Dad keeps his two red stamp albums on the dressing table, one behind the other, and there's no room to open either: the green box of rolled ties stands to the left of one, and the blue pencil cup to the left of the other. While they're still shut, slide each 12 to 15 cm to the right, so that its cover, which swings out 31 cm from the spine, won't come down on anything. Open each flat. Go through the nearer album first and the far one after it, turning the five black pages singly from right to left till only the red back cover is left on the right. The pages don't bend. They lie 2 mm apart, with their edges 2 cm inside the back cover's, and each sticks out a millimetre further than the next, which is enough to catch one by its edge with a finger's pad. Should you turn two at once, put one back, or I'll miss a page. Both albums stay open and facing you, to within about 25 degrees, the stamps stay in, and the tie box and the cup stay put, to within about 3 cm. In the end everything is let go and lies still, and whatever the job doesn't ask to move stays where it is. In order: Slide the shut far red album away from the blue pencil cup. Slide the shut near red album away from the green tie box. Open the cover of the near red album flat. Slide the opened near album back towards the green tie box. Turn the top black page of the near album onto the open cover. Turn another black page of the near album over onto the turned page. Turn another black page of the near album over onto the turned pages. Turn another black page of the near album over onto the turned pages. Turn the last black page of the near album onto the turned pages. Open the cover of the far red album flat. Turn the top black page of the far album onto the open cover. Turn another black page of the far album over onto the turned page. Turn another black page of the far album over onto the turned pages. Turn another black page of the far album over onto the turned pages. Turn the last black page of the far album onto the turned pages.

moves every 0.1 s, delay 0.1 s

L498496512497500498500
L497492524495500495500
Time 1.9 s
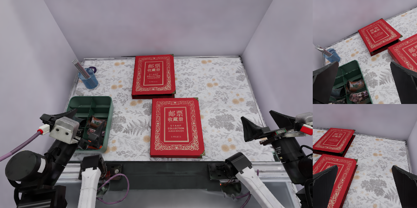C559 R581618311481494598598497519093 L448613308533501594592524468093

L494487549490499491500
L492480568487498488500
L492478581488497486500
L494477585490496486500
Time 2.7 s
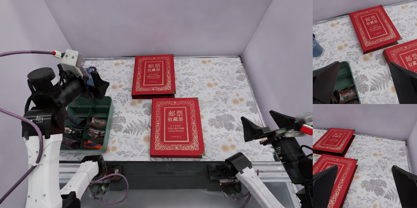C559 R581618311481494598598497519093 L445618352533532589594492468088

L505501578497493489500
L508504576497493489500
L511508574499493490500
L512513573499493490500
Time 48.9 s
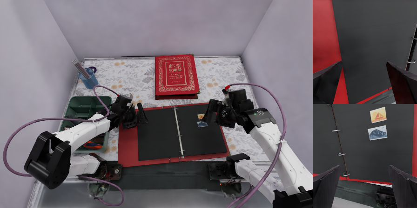C559 R564679331476585547595530495084 L478697339538583540589455508080

R542562481481482479505 L481523482497500508500
R526555485488486486500 L486522487496499506500
R513549491494489491500 L489520489497499505500
R502539494498493496500 L491518492498499504500
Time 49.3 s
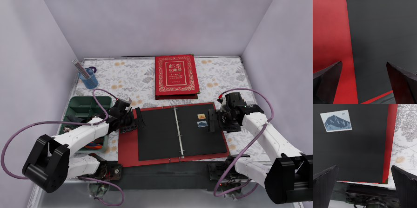C559 R575697327490596527599510504091 L474701336535585539591460507080

R496531496498495498500 L492519492498499504500
R494521497499496500500 L492520492497499503500
R495517496498497501500 L492520492497499503500
R496515492497499501500 L493517492497499503500
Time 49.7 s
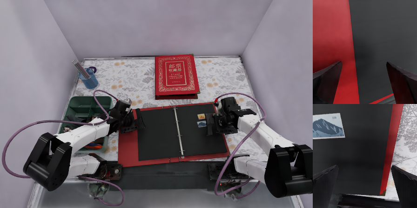C559 R575705328492596528599506508091 L474703336534586539592460507080

R495514490496499501500 L493513492497499503500
R492511488495499502500 L493512492497499503500
R489510487494499502500 L493513490497499503500
R487510484493499503500 L493513490497499503500
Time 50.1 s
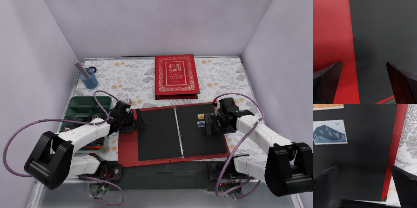C559 R574707329491595531599506509091 L474704337534585540591460507080

R487509483493499504500 L494513490496499503500
R489508483493499504500 L494513490496499503500
R490507483492499505500 L494513489496499504500
R489506483492499505500 L494514490496499504500
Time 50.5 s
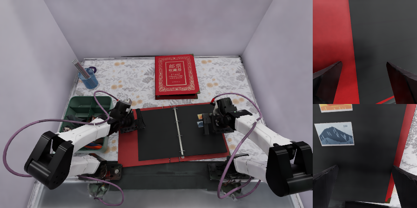C559 R572707330490594531599507509091 L474704337535585540591460506080

R488505483492498506500 L494514490496499504500
R488505483492498506500 L494514490496498504500
R488505483492498506500 L494514490496498504500
R488506483492498506500 L493514490496498504500
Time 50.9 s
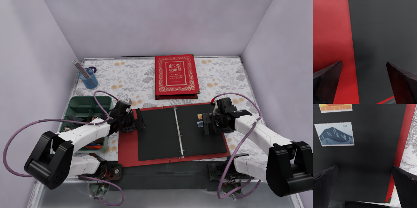C559 R572707330491594531599507509091 L474704337535585541591460506080

R488506483492498506500 L493514490495498504500
R488505483492498506500 L493514489495498504500
R488505483492498506500 L493514489495498504500
R488505483492498506500 L493514489495498504500
R488505483492498506500 L493514489495498504500
R488500483491498506500 L493514489495498504500
R488495483490498506500 L493514489495498504500
R487489485489498506500 L493514489495498504500
R486483487489498507500 L493514489495498504500
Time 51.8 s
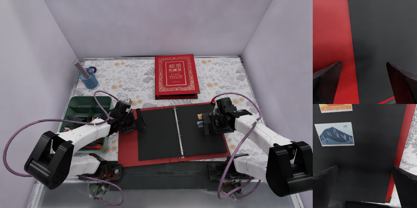C559 R572706330491595531599507509091 L474704337535584541591460506080

R484476486491497510500 L493514489495498504500
R482470485494497513500 L493514489495498504500
R478458485500497521500 L493514489495498504500
R474448484504498529500 L493514489495498504500
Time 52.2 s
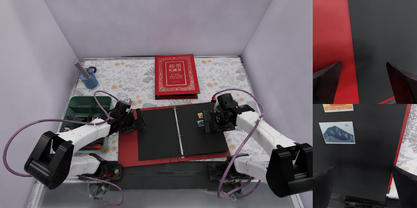C559 R571699330490595529599508509092 L474704337535584541591460506080

R472440487508502536500 L493514489495498504500
R471437489509504539500 L493514489495498504500
R471437494512511535500 L492513489495498504500
R471437498514517530500 L492513489495498504500
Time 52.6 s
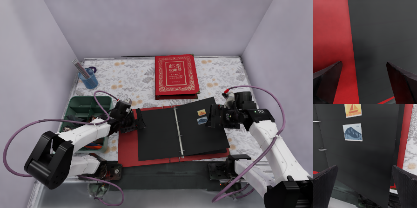C559 R568682331470583546595531505092 L474704337535584541591460506080

R461439499516518521482 L491512489495498504500
R451441500518517513482 L491512489495498504500
R445456494513505507478 L492499489495498500500
R451471491507498503490 L495486489496499497500
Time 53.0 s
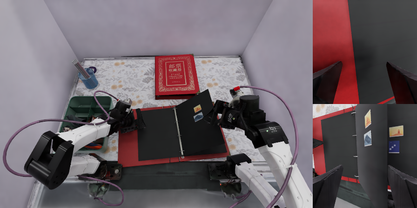C559 R555664328461565565588546507073 L474704337535584541591460506080

R477487498502502501493 L502468490497498493500
R494494504500505500500 L510450494499498488500
R502497507500506500500 L530434506504496483500
R502497505500504500500 L545426515508493479500
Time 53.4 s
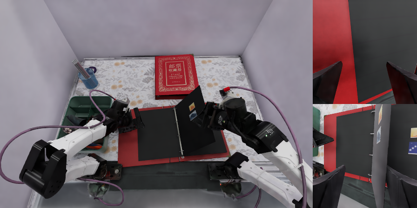C559 R546659326458562567587547511066 L474697336537583542589456507080

R500497503 L556425520510490478500
R499497502 L561425522511488477500
R499497501 L559422529513485477500
R499498501 L557422534514483476500
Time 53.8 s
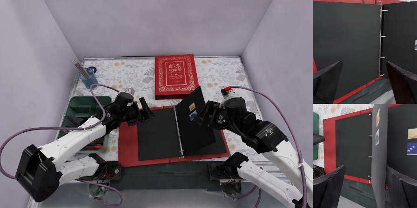C559 R546659327460561568588547508066 L490677340550570551579439505080

L545436531511484480500
L534447526509486483500
L519462519506489488500
L510472513505492491500
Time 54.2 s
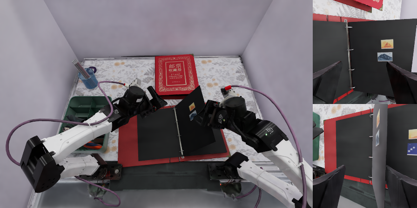C559 R546658327460561568588548508066 L503663347554557563569428507080

L506478508504495493500
L505481505503497494500
L505483504503498495500
L505483503502498495500
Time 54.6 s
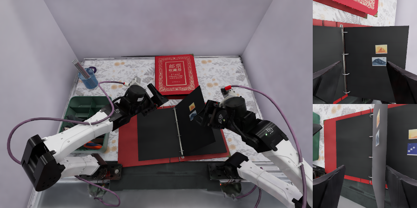C559 R546658327460561568588548508066 L504661349553554566566426508080

L505484503502499496500
L504486502502499497500
L502492501
hold
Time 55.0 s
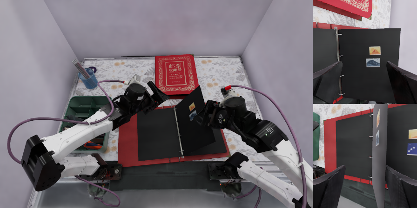C559 R546658327460561568588548508066 L505657350554551567563423508080

hold
hold
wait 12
R491496498500501504495
R482491496500501508495 L500501500
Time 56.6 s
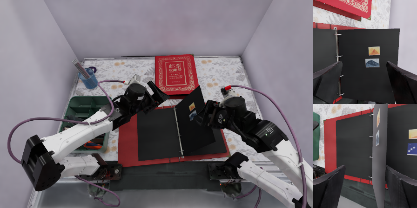C559 R546658327460561568588548508065 L505656350553551568563423508080

R463483496501502515490
R447476498502504521493
R435476503502506522495
R430478508501508522500
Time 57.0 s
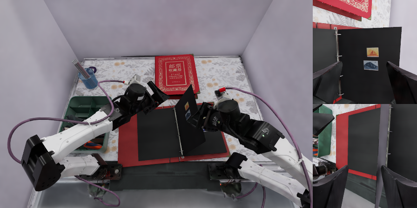C559 R535656323451558565581557511055 L505657350553551568563423508080

R435484511502509519500
R441487511503510517500
R462485510504509514500
R480484510504508511500
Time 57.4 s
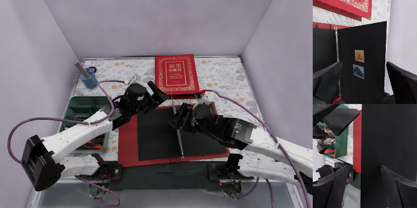C559 R515657323446555563575565508055 L505657350553551568563423508080

R495480511505507510500
R499484509504506507500
R500487507504505505500 L492508499498503502500
R501489506503504504500 L483516497497505504500
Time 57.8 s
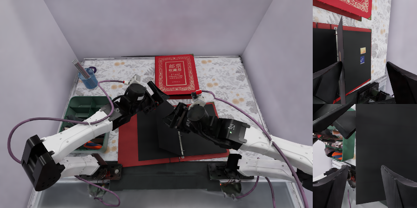C559 R511655324444551565572570506055 L505657350553551568563423508080

R514488506503503503500 L470533491493509509500
R526488505502502502500 L459549486489511513500
R550494505500500498500 L458566478485514518500
R567506502496497493500 L461575473483516521500
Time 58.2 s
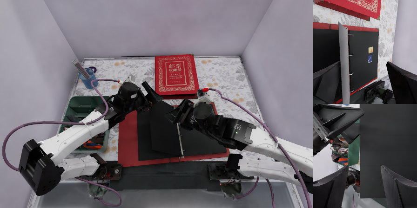C559 R515649327445545571567574505055 L496662351552557564568427510080

R573537496489491481509 L467578470483517521500
R569566487482485471509 L470579470483516520500
R559587479475478464515 L473575471485513518500
R554598474470475462509 L475568472487510515500
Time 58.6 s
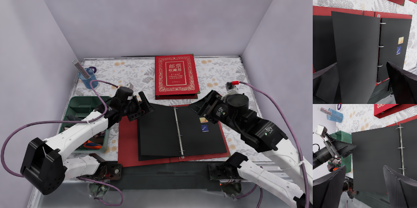C559 R541649333455549575573568499064 L486681346546573550581443510080

R553596472469474464514 L472552472490508513500
R554592471470474466509 L469540474492506512500
R556586471471475468514 L469532477495504512500
R557581473473476469509 L469530475495503512500
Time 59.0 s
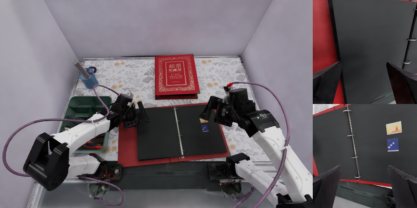C559 R559672333472579554593537494080 L479695340538583542588454510080

R549574475476479474510 L477527479496503510500
R541567478480481478505 L482526485496502508500
R524560481486485486500 L488524489496501505500
R511554487493489492500 L490523491497501504500
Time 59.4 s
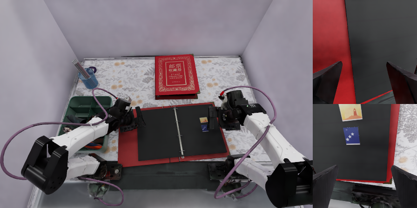C559 R574693329488594531599513502091 L474699336534585540591460508080

R501544489496493496500 L492522493497500503500
R496536491497495498500 L493521494497500503500
R495526492497496499500 L493520495497500503500
R495522491497497500500 L493521495497500503500
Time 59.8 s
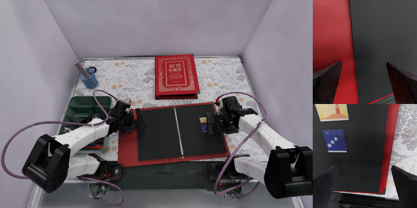C559 R576704328492595529600507506091 L474702336533586539592461508080

R495519487495498501500 L493518494497500503500
R494518484494498501500 L493516494497500503500
R491515483493498502500 L493514494498500502500
R488514481493498502500 L494514493497500502500
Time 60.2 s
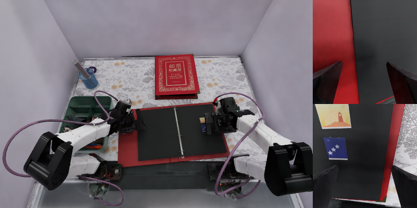C559 R575707330491595531599506508091 L474704336533586540592461508080

R487512480492499503500 L494514492497500503500
R486511480492499503500 L494514493497500503500
R489510480492499504500 L494514493497500503500
R490509480492499505500 L495514493496500502500
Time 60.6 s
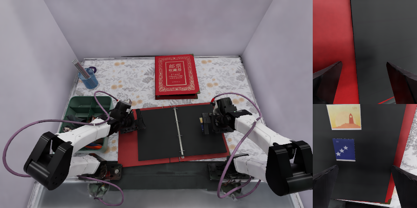C559 R572707330490594532599507509091 L474704336533585540592461508080

R490509480492499506500 L495514492496500503500
R488508480492498506500 L495514491496500503500
R488508480492498506500 L495514491496500503500
R489508480492498506500 L494514491496500503500
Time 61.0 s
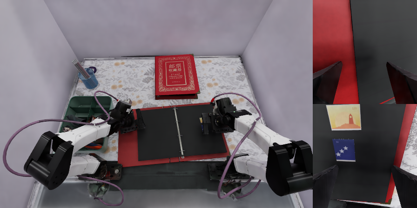C559 R571707330491594532599507509091 L474704337533585541592461508080

R489508480492498506500 L494513492496500502500
R489508480492498506500 L494513491496500502500
R489508480492498506500 L494513491496500503500
R489508480492498506500 L495513490495501503500
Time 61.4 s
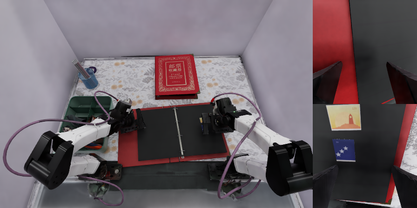C559 R571707330491594532599507509091 L474704337533585541591460507080

R489508480492498506500 L494513489495500503500
R490507481492498506500 L494513490495500503500
R490507481492498506500 L494513490495500503500
R489502481491498506500 L494513490495500503500
R489497482489498505500 L494513490495500503500
R488491484489498506500 L494513490495500503500
R487484488490498506500 L494513489495500503500
R485474489493497509500 L494513489495500503500
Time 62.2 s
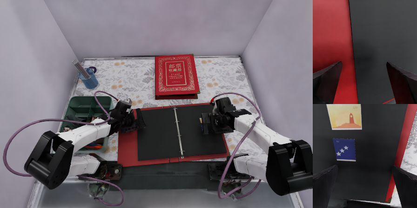C559 R571706330491595530599507509092 L474704337533584542591460507080

R484468487495497512500 L494513489495500503500
R480456486500498521500 L494514489495500503500
R477446486504498529500 L494514489495500503500
R475438489508502535500 L494513488495500503500
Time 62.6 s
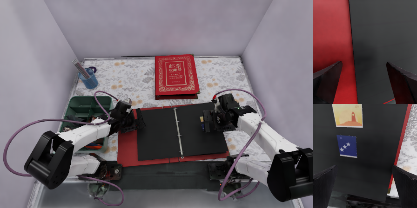C559 R570697329486594532599512508093 L474704338533584542591460507080

R473435492511505538500 L493513488494500503500
R473434498514511533500 L493513488494500503500
R474433503516518529500 L493513488494500503500
R466435506519519518482 L492512488494500503500
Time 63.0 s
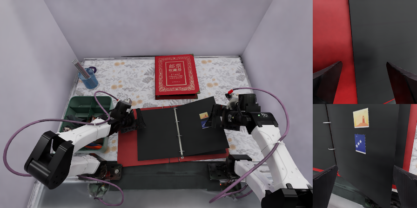C559 R566680329464579549592540502093 L474704338533584542591460507080

R461437509522520508482 L492512488494500503500
R456451503517509502477 L493499487495501500500
R462462503514503499489 L495486487495501497500
R486477512509507498492 L502467489496500492500
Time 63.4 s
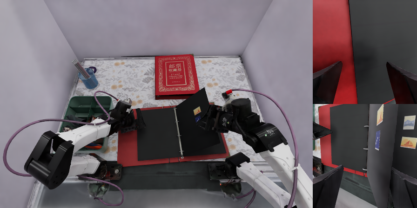C559 R548664323454565560586550511069 L474704337533585542591460508080

R500484518508510497500 L510449494499500487500
R507486520507510498500 L531431507505497482500
R507485519508509499500 L547421518510494478500
R506485517508507499500 L558420523512491477500
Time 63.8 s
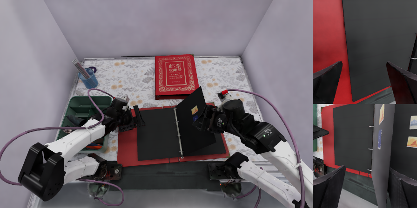C559 R545663323456566562587549509065 L476692337540581544588452509080

R505485516508505499500 L562420525513489476500
R504486514507504499500 L560419532514486476500
R502491510505502499500 L557418537515484476500
R502496506503501499500 L546430533513485479500
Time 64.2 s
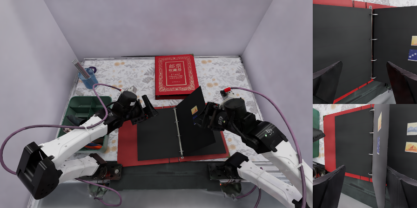C559 R546660326459562567587549508065 L494674342551567554577436507080

R502500503 L536440527512487482500
L520456519509490487500
L511466514506493490500
R500502498 L506473510505496492500
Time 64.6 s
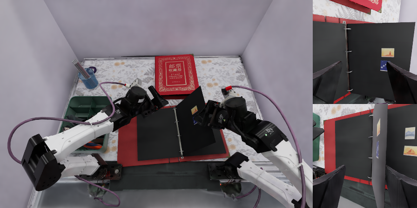C559 R547659327460561569587548508065 L504663347553557564568427508080

R499502498 L505475508504497493500
R499502498 L505476507504498494500
R499501498 L505476507504499494500
R499502498 L505479506504499495500
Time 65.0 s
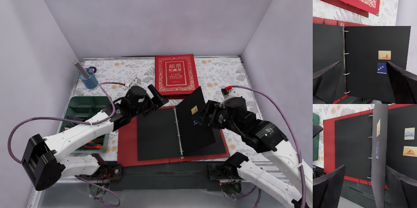C559 R547659328460561569588548508065 L504661348552555565566425509080

R499502498 L503485504503500497500
R499502498 L501493501
R500501498 L499498500
R500502499
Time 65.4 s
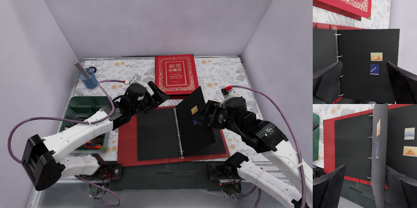C559 R547659328460561569588548508065 L506657350554551567563423507080

hold
R500502499
R500502498
R500502499
R500502499
R500502499
R500502499
R500502499
R500502500
R500502499
R500502500
R500502500
R501502500
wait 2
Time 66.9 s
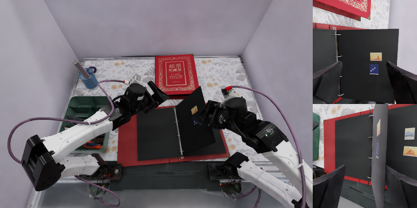C559 R547659327460561569587548508065 L506656350554550567563423507080

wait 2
R494498499500501502500
R487494497500502505500 L500501500500501500500
R473486496500503511491
R462479496501505517491
R452475502502507520492
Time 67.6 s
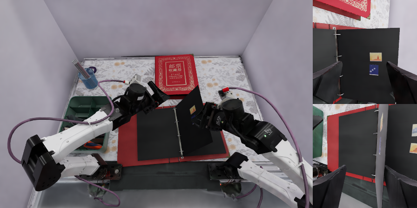C559 R542659324456561566585551510060 L506656350555550567563423507080

R447472508502509521500 L499501501
R444476512502510520500 L499501501
R442478513502510519500 L499501502
R447477512504510517500 L499501501
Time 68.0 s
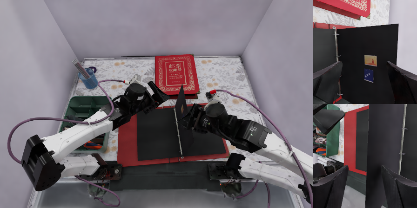C559 R526658323448557564579561508055 L506656349555550567563423506080

R452475511505509516500
R469473511505509514500
R483469512506508513500
R493466512506507512500
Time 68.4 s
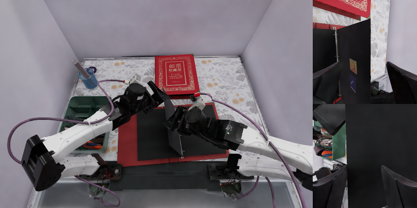C559 R512661323448556564576565505055 L505656350555550567563423506080

R496469510506506510500
R497471508505505509500 L491509499498502503500
R497473507505504508500 L483517497496505505500
R510473507504503507500 L469534492492508510500
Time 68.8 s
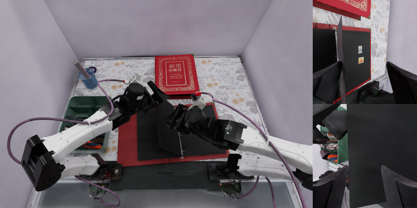C559 R511658324447552567573568504055 L505657350555551566564423506080

R523479505503502504500 L461548485488511515500
R549491505499500499500 L461561478485514518500
R568504503496498493500 L464568473483515520500
R575535497489492481509 L469570471484515520500
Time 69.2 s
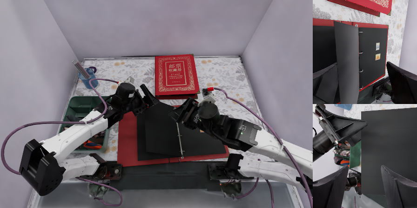C559 R520648328447543573566575504055 L493668350551562559573432509080

R570563488482485471509 L472571472484514519500
R560586480475479464515 L474567474486511517500
R555598475470476462509 L475561476488509515500
R554596471469475464514 L473545476491506513500
